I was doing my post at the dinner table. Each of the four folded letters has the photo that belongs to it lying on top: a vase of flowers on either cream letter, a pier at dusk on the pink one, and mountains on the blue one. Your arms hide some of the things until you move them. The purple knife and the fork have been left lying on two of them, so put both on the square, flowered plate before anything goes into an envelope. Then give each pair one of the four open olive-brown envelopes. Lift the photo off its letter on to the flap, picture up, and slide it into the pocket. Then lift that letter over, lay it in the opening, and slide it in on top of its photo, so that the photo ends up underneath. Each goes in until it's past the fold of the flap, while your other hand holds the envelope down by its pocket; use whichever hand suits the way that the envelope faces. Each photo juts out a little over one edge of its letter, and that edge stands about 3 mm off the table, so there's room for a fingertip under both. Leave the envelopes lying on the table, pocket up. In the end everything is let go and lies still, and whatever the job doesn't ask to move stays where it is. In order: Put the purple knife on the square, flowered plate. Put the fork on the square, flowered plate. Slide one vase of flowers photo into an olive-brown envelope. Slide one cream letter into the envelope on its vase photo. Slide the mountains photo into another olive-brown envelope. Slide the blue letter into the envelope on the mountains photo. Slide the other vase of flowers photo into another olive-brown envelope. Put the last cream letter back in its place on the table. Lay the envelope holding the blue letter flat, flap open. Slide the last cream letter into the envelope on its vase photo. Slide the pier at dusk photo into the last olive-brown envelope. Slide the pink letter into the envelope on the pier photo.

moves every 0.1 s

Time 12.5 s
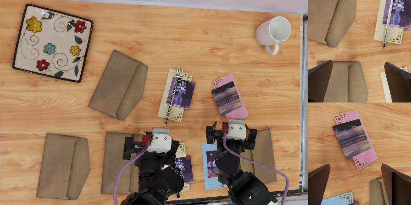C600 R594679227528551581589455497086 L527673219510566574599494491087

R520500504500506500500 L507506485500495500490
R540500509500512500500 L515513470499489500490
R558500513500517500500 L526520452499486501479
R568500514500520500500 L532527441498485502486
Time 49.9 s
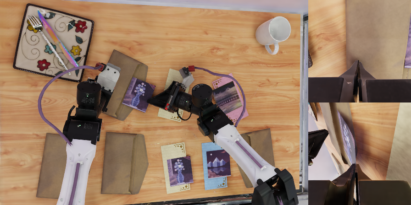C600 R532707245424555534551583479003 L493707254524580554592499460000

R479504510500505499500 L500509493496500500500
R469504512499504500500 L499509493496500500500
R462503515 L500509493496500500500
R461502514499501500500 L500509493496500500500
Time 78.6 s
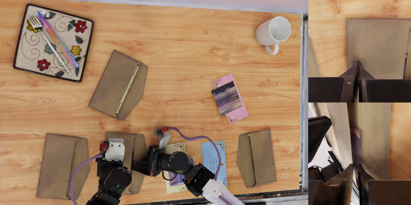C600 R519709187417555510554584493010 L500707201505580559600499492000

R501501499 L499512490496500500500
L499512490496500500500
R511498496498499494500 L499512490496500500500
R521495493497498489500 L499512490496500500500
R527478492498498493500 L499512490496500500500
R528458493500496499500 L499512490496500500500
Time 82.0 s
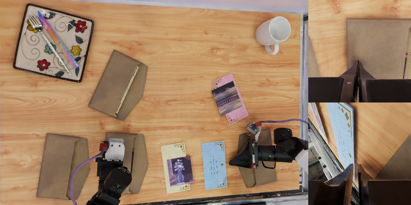C600 R610709187419559495558581508010 L500707201505580559600499492000

R497494493496500502500 L499512490496500500500
R498496495497500501500 L499512490496500500500
R499498498 L499512490496500500500
L499512490496500500500
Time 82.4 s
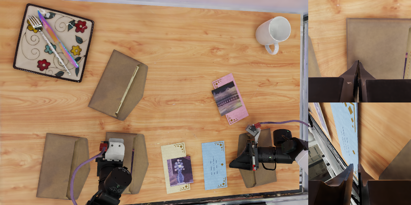C600 R609707185418557493557582505010 L500707201505580559600499492000

L499512490496500500500
L499512490496500500500
L499512490496500500500
R500506501 L499512490496500500500
R501512502501500499500 L499512490496500500500
R500517503 L499512490496500500500
R500521504 L499512490496500500500
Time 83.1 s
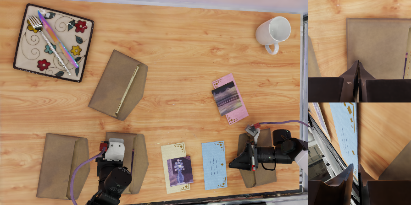C600 R609708185419558493557582506010 L500707201505580559600499492000

R489520503 L499512490496500500500
R477516500 L499512490496500500500
R476510499500500503490 L499512490496500500500
R482508501502500504491 L499512490496500500500
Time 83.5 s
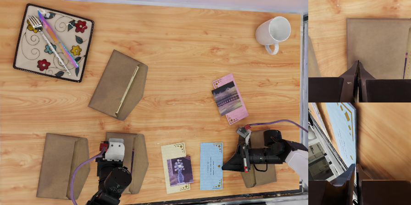C600 R602711182418556488556583503003 L500707201505580559600499492000

R492502508504501503495 L499512490496500500500
R494495509504502504500 L499512490496500500500
R496495508504502503500 L499512490496500500500
R496496508504502503500 L499512490496500500500
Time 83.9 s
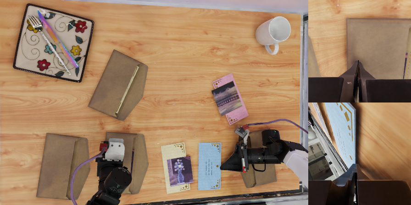C600 R601710182418555489555583504002 L500707201505580559600499492000

R498486510509502502499 L499512490496500500500
R498476511513501501499 L499512490496500500500
R500460509507503505499 L499512490496500500500
R502448505497504509499 L499512490496500500500
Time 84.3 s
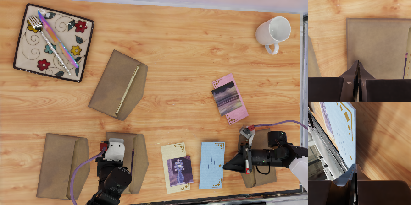C600 R601703184418557494556582510001 L500707201505580559600499492000

R485454508491507508499 L499512490496500500500
R469461515492511505499 L499512490496500500500
R446474518496513500499 L499512490496500500500
R430482521501513497499 L499512490496500500500
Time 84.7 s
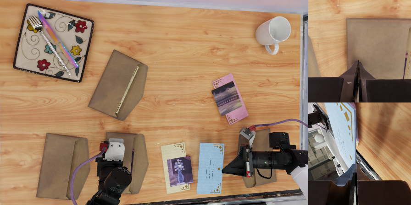C600 R592693184418556493556583502001 L500707201505580559600499492000

R424492520501514496499 L499512490496500500500
R423497524501516496499 L499512490496500500500
R425500527502517494499 L499512490496500500500
R425501529504517493499 L499512490496500500500
